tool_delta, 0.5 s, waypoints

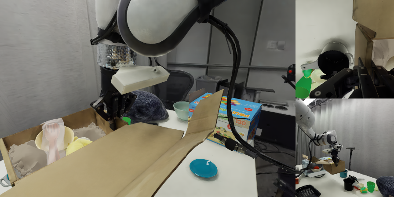R -94 208 386, -13 98 12, -68 0 -73, 9. Camera 452, 0 32 95, 100 1 0

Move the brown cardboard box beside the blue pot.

R463535606493500464491
